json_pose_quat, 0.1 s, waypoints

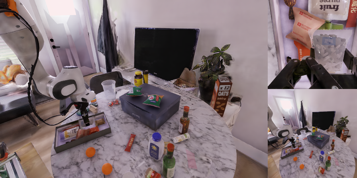R 408 201 60, -1 0 -100, 41 91 0, 54. Camera 150 -427 588, 66 59 -47, 64 -76 -6
{"arm": {"position": [0.408, 0.201, 0.060], "rotation": [0.003, -0.212, -0.977, 0.001], "gripper": 0.054}}

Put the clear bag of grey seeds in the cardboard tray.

{"arm": {"position": [0.420, 0.202, 0.045], "rotation": [0.001, -0.214, -0.977, 0.000], "gripper": 0.014}}
